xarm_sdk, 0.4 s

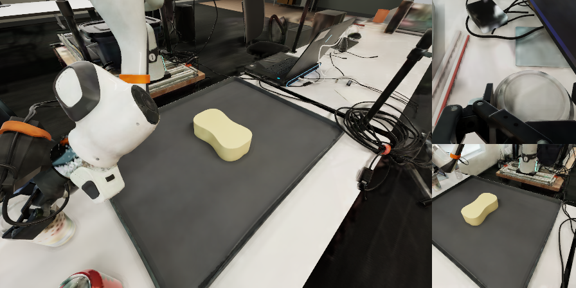R 560 -563 127, -27 -82 -51, -95 31 0, 89. Camera 923 -371 473, -51 47 -72, 67 74 1
arm.set_servo_cartesian([560.4, -563.3, 126.8, 180.0, -59.1, -108.2])
arm.set_gripper_position(850)

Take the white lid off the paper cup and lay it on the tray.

arm.set_servo_cartesian([558.7, -561.9, 128.2, 179.8, -59.1, -108.1])
arm.set_gripper_position(816)
